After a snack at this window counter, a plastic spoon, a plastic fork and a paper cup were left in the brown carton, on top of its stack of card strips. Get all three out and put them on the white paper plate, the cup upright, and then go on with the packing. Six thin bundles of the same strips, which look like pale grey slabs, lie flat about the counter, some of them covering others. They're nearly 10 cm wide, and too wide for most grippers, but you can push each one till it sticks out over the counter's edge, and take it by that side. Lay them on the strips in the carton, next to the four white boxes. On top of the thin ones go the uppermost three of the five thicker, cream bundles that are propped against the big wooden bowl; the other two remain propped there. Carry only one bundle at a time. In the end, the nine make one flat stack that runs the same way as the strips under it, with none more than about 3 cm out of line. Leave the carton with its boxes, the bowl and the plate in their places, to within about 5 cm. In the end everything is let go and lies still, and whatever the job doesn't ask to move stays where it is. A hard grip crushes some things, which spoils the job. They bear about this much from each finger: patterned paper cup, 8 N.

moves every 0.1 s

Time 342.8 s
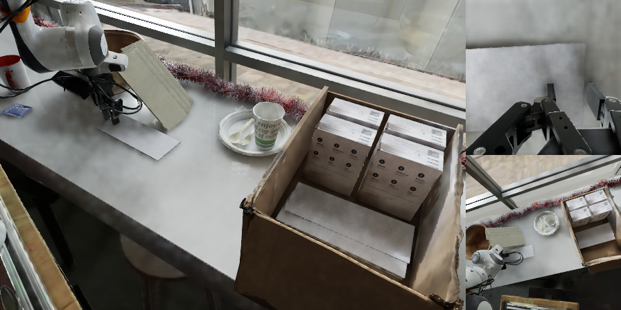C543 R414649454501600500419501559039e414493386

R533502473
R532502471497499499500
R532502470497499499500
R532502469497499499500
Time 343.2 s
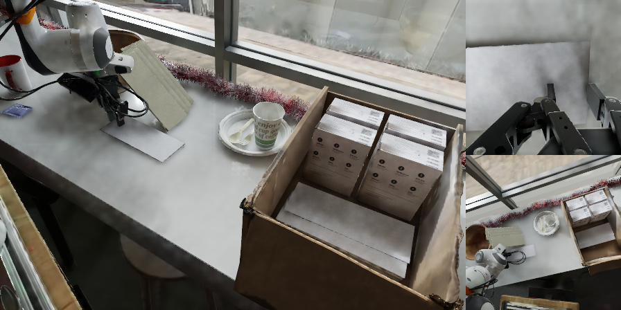C543 R419649452501600501419500559039e416492385

R532502468497499499500
R531502468496498499500
R530502467496498499500
R529502468496498499500
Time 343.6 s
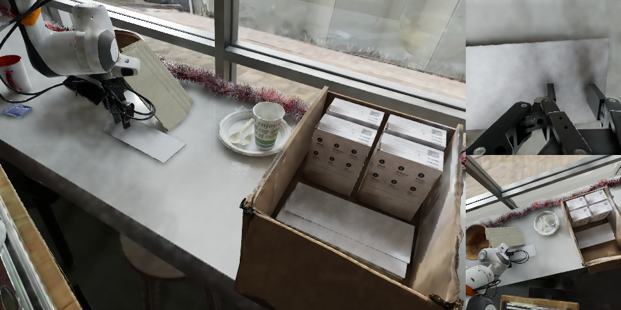C543 R424649449501600501420500559040e418492383

R528502467497498499500
R528502467497498499500
R528503466496499499500
R528503466496499500500
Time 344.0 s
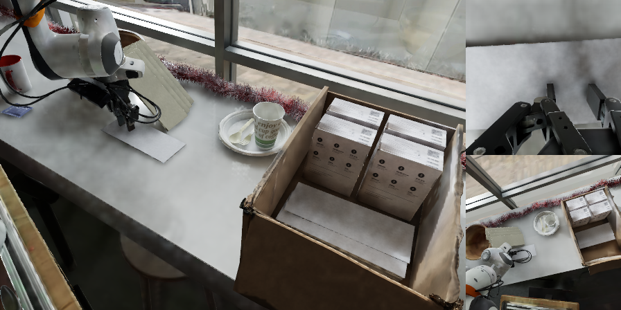C543 R428649446502600502419500559040e419491382

R528503466496499500500
R529503466496498500500
R528503466496498500500
R528503466496499500500
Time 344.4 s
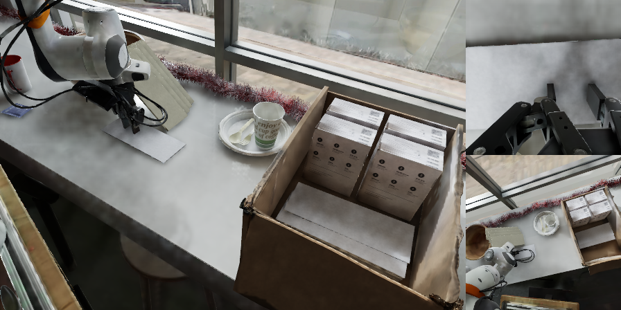C543 R432649443501600502419500559039e421491380

R527503466496499500500
R527503465496499500500
R527503465496499500500
R527503465496499500500
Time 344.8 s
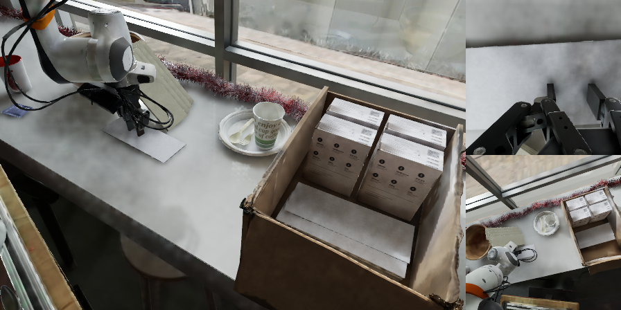C543 R437649440501600502419500559039e423490379

R527503465496499500500
R527503465496499500500
R527503465496499500500
R500500500500500500500
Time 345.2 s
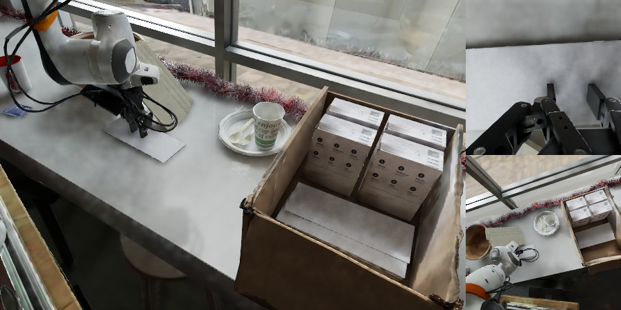C543 R439649438501600502419500559039e424490378

R500500500
R498500501
R498500501
R498500501
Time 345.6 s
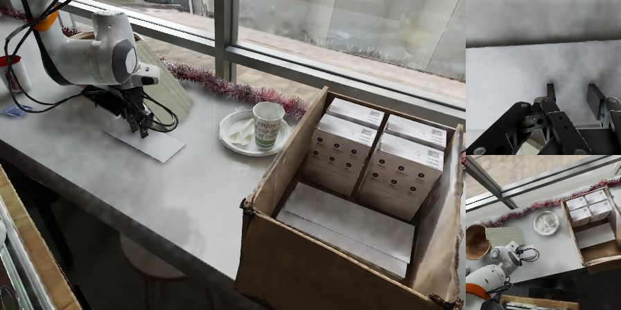C543 R439649438502600502419500559039e424490378

R498500501
R498500501
R498500501
R498500501
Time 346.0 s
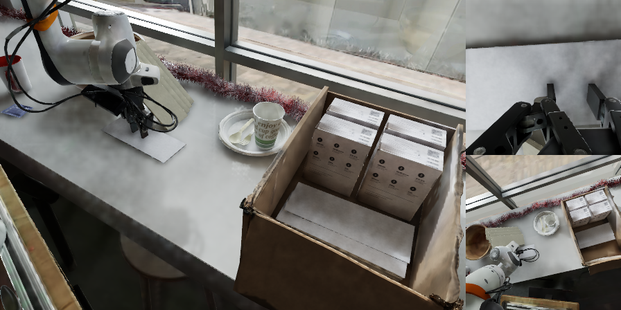C543 R439649438502600502420501560039e423490378

R498500501
R498500501
R498500501
R498500501
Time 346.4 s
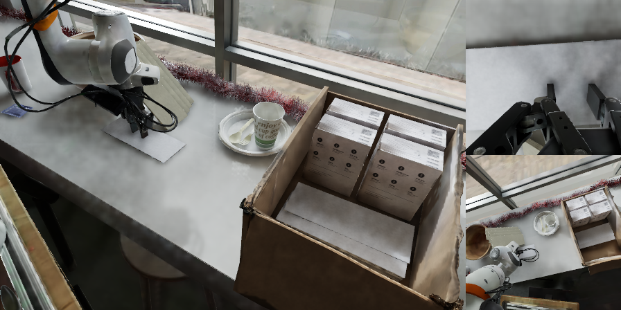C543 R439649438502600502420500560039e423490378

R494493503
R490486506
R477486513499499500500
R467487519498498499500
R472489515497499498500
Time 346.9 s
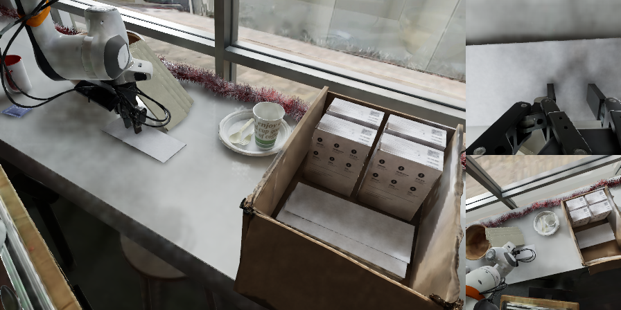C543 R432648443501600503419499558039e420490380

R473491514496500498500
R478492511495501498500
R482493510495501498500
R490494505495501498500
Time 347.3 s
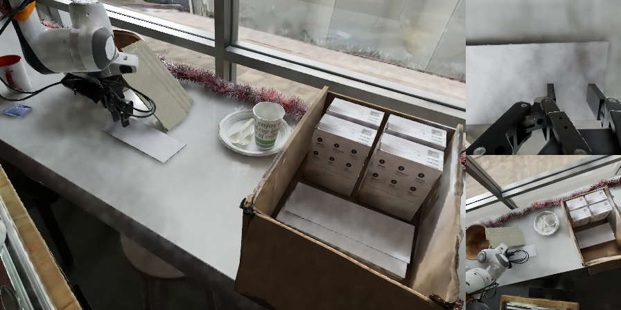C543 R422647449502600502418500557039e415490383

R492495504495501498500
R494496503495502498500
R494497503496502498500
R494498502496502498500
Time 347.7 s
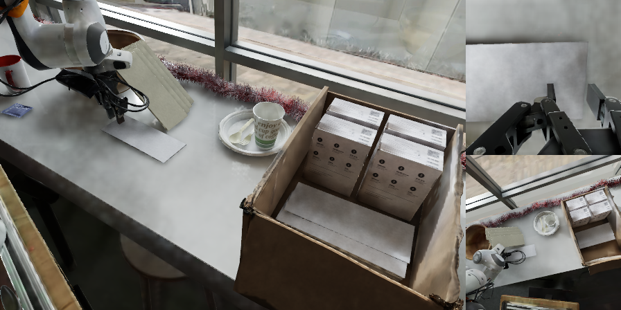C543 R418646451503600500418502557039e412490384

R496499501496501498500
R497499500496501498500
R499499501496502499500
R499500501496502499500
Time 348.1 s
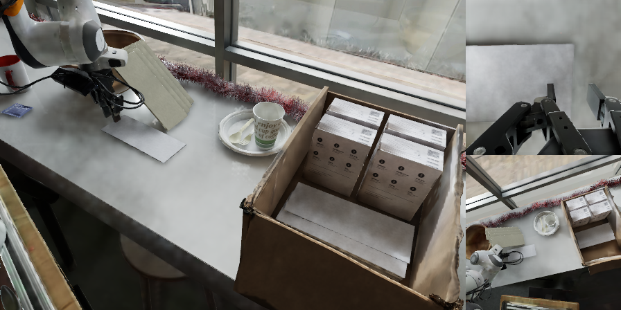C543 R416646453503600500417503556039e410490385

R500500500496502499500
R501500499496502499500
R502500497496502499500
R504499497497502499500
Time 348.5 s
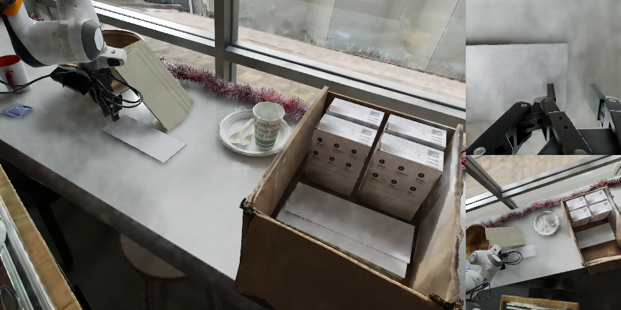C543 R414646454503600499418503557039e410490385

R505499496497502499500
R505499496497501499500
R505499496497501499500
R504499497497501499500
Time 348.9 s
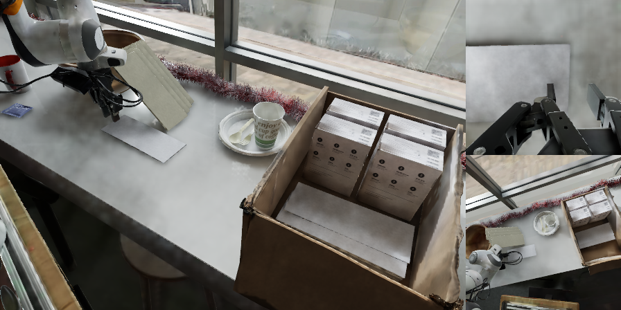C543 R415646453504600498418504557039e410490386

R503499498
R502499499
hold
hold
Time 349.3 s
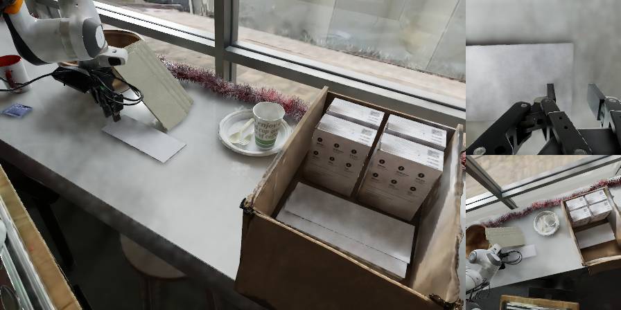C543 R416646453504600496418506557039e410490386

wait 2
R500504499
R500509499
R500512500
R501513501
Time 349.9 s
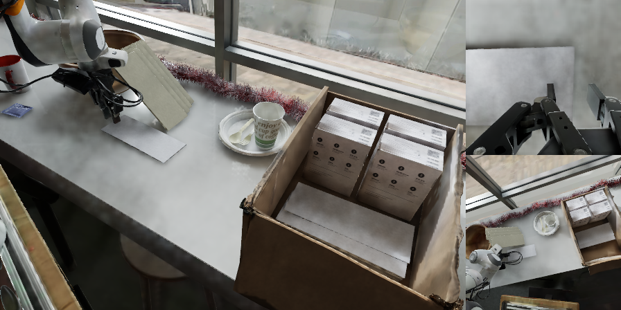C543 R415647452504600495418506557039e410491386

R501511502
R502508503
R501506504
R501504504
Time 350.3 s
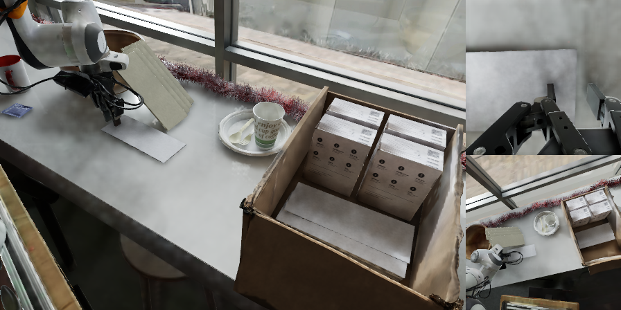C543 R416649452503600494419506558039e411492387

R503503503
R504502502
R505502500
R506501500
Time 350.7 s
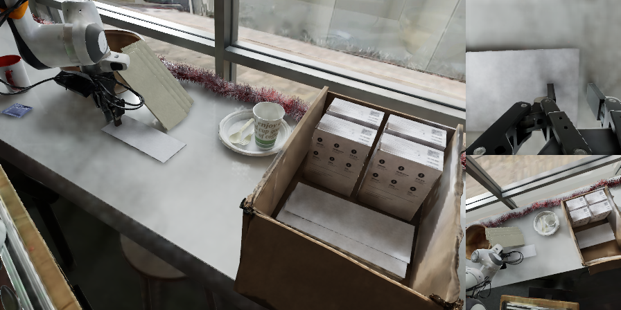C543 R416649451504600494419506558039e411492387

R506501499
R506501498
R506500497503499500500
R507500496503499500500
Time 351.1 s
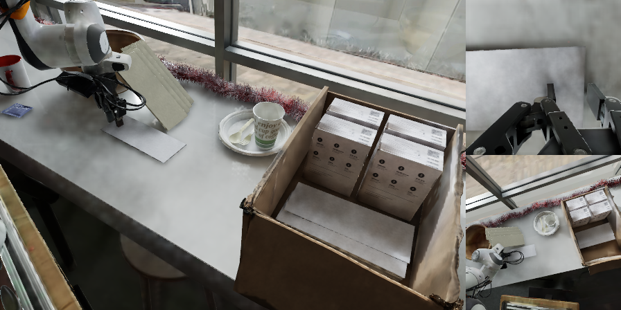C543 R418650451504600494419507559039e411492387

R508500495503498500500
R509500493503498500500
R510499491503498500500
R513499489503497500500
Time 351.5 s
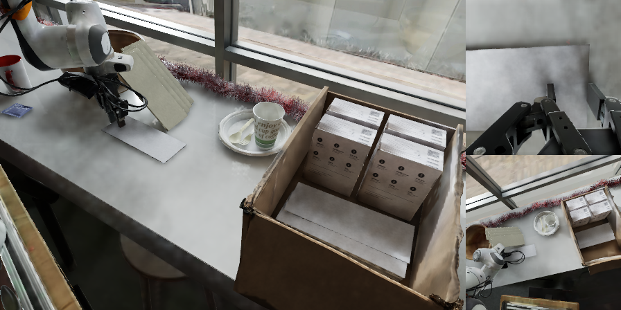C543 R419650451504600495420507559039e411492387

R516499486502497500500
R518499484502497500500
R519499482502497500500
R519499481502497500500
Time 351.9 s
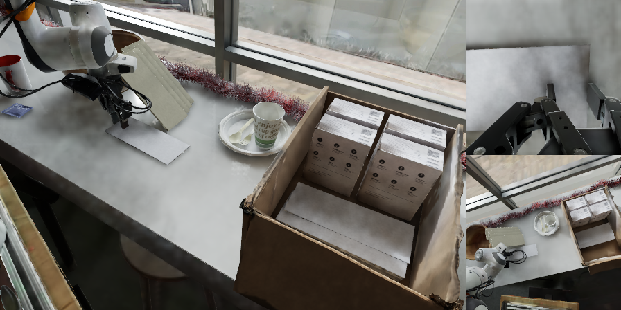C543 R422650449504600495420506559039e413492386

R519499480502497500500
R520499480
R520499479
R520499479
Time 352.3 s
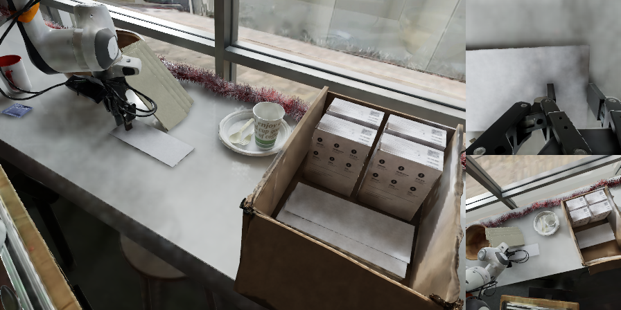C543 R426650446504600496420505559039e414491385

R520500479
R520500479
R520500479
R520500479
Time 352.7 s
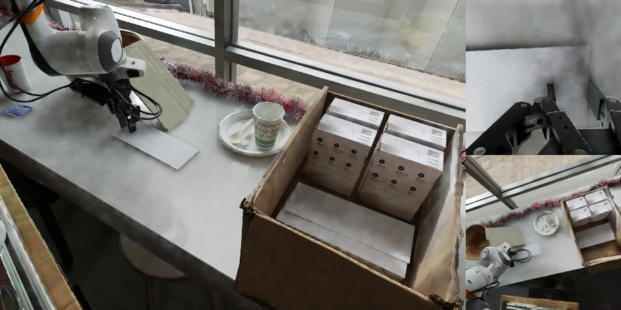C543 R430650444504600496420505559040e416491384

R517500481
R516500481
R515500482
R515500482
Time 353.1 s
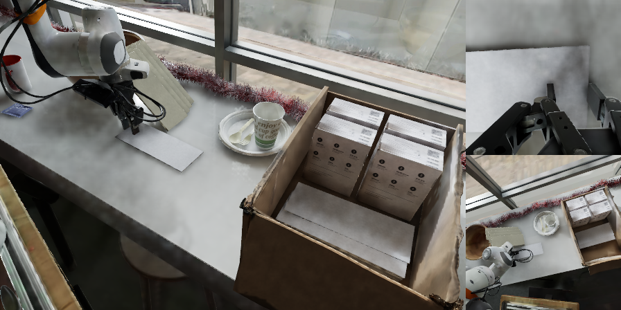C543 R432650442504600496420505559040e417490383

R516500481
R516500481
R515500482
R514500483
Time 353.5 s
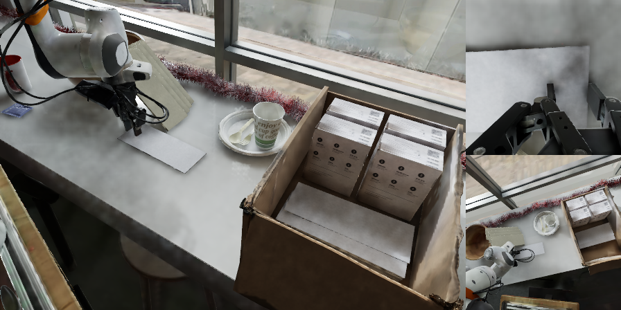C543 R434650441503600496420505559040e417490382

R511500485
R510500486
R509500487
R509500487
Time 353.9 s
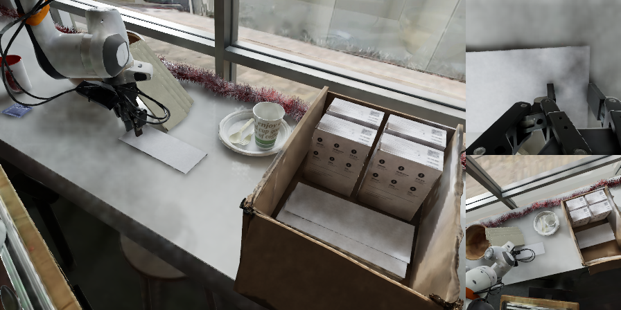C543 R435650440504600496419505559040e418490382

R508500487
R507500488
R506500490
R504500492
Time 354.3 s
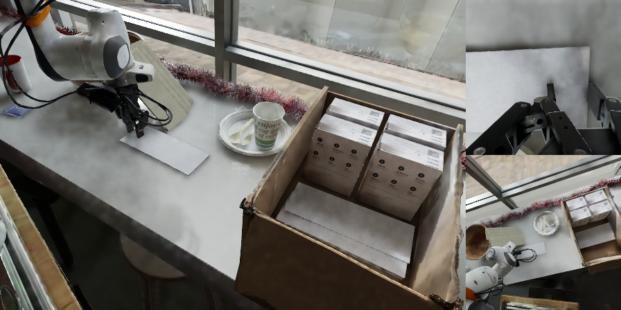C543 R436650438504600497419505558040e418490381

R503500493
R502500495
R500500497
R499500498
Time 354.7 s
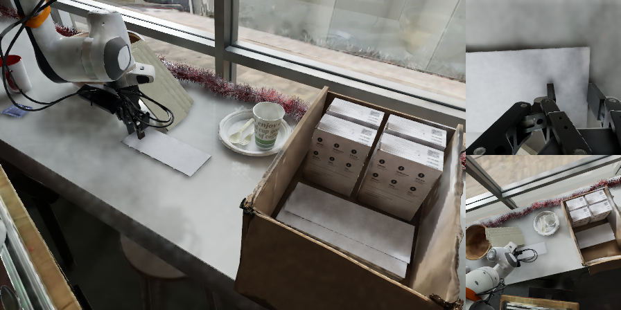C543 R437650437504600497418505557040e418489381

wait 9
R502499498
R505500496
R507500495
R508500495
R510500495
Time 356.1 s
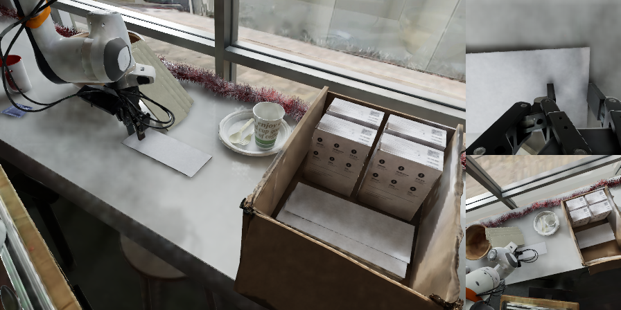C543 R437650436504600497418505557040e419489380

R511500495
R513500495
R515500494
R518500493
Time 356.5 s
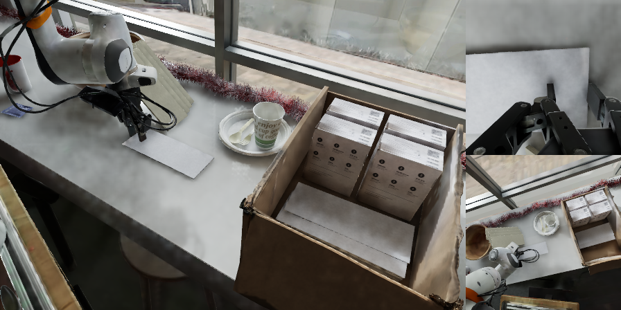C543 R439650434504600497418505557040e419489379

R520500492
R523500491
R524500491
R525500491
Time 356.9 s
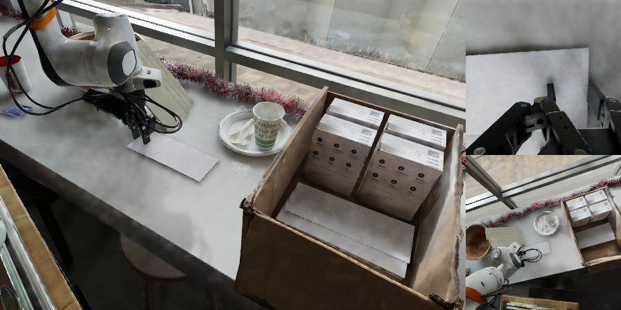C543 R443650431504600497418505557039e421489378

R525500491
R524500492
R524500492
R524500492
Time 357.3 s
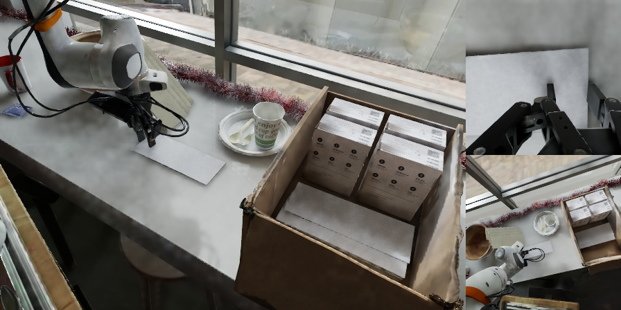C543 R447650428504600496418505557039e423488376

R525500492
R525500492
R526501492
R526501492
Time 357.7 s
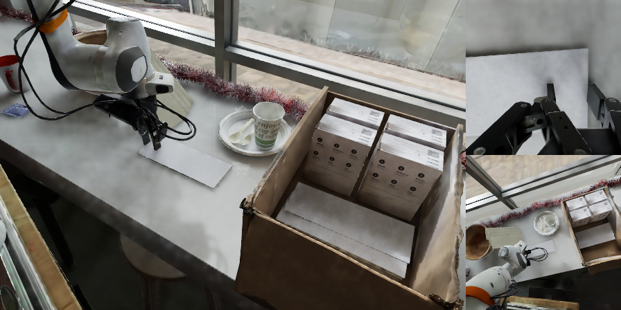C543 R451650425504600496418505557039e425488375

R526501492
R525501493
R525501493
R525501493
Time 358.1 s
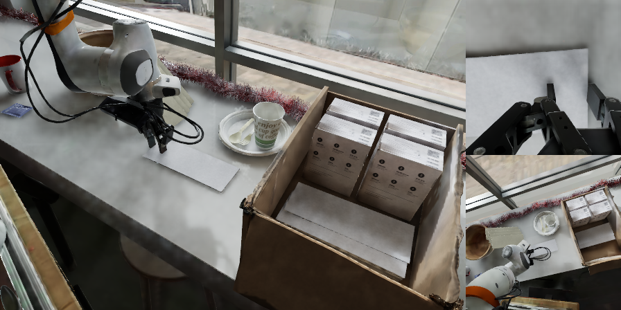C543 R456650422504600496418505557040e427488373

R525501493
R525501493
R525501494
R525501494
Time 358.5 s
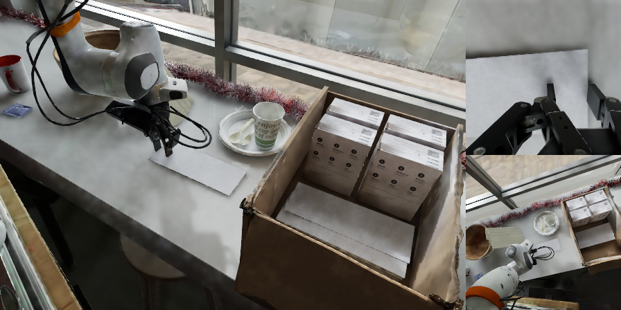C543 R461650418504600496418505556040e429488371

R525501495
R525501496
R525501496
R525501496
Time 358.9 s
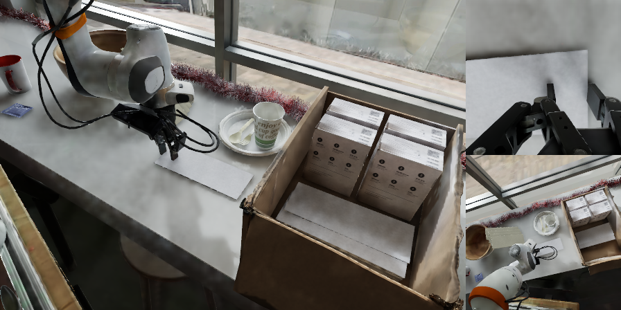C543 R465650415504600496418505556040e431488369

R525501497
R526502497
R526502498
R522502502
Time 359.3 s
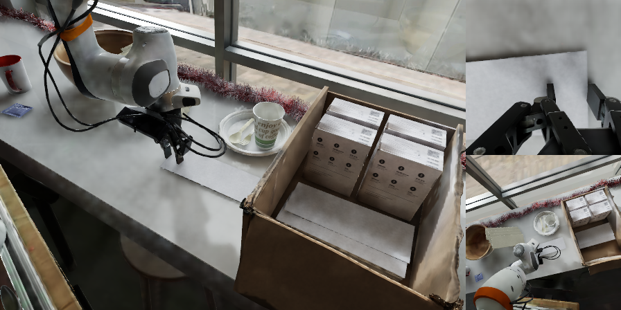C543 R469649411504600496418505557040e432488367

R521502503
R519502505
R519502506
R518502507
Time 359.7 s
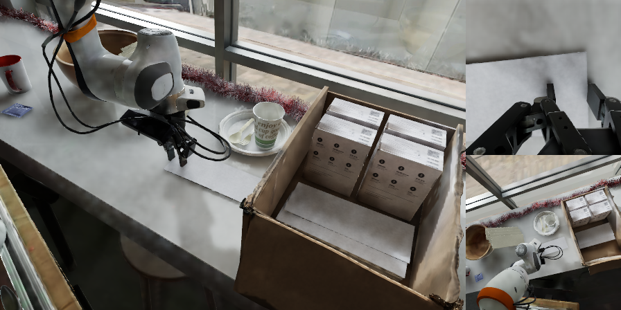C543 R471649409504600496418505557040e433488366

R518502508
R518502508
R517502509
R516502510
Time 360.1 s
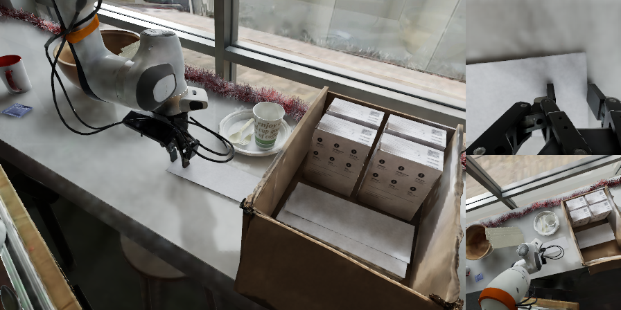C543 R473649408504600496418505557040e434488365

R514502511
R513503512
R512503512
R512503512
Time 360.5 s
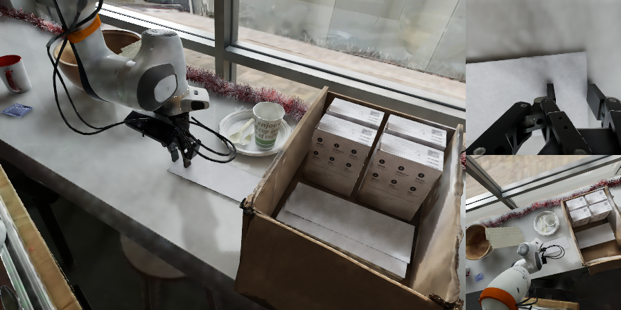C543 R474649408504600497418505557040e434489365

R510503511
R506503508
R502502505
R501501504
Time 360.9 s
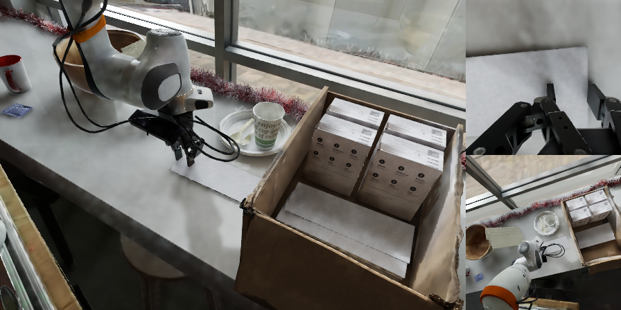C543 R476650410504600496418505557040e435489366

R501501504
R501501504
R501501504
R501501504
R500501503
R500501503
R500501502
R500501502
R499501502
R499501502
R499501502
R499501501
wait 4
R496493502
R492485503
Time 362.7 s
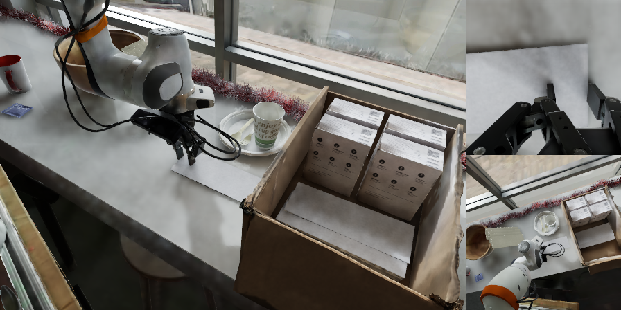C543 R477650411504600497418505557040e435490366

R497480502500508500500
R502475500500515500500
R509475493499522500500
R513477487497526500500
